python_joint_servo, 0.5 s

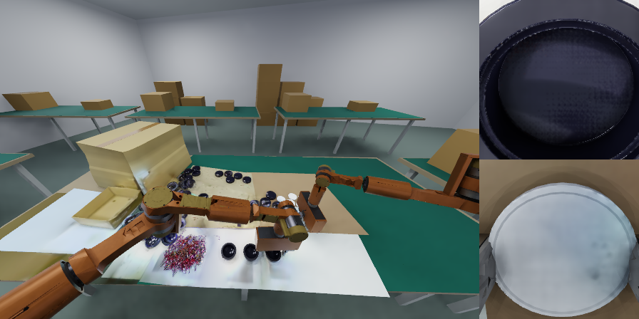R joints 20 43 8 -86 77 81 -32, 742 -316 13, 0 0 -100, 100 -1 0, 44. L joints -37 106 16 -54 -96 74 -88, 618 -140 21, -1 0 -100, 1 -100 0, 76. Base. Camera 366 1 635, 84 -1 -54, -1 -100 0
right.servo_j([0.352, 0.759, 0.143, -1.501, 1.342, 1.406, -0.566])
right.gripper.move(0.044)
left.servo_j([-0.647, 1.851, 0.275, -0.941, -1.673, 1.300, -1.541])
left.gripper.move(0.076)
base.move(0.000, 0.000, 0.000)

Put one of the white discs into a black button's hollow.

right.servo_j([0.410, 0.743, 0.155, -1.537, 1.379, 1.474, -0.557])
right.gripper.move(0.039)
left.servo_j([-0.699, 1.845, 0.237, -0.981, -1.698, 1.349, -1.557])
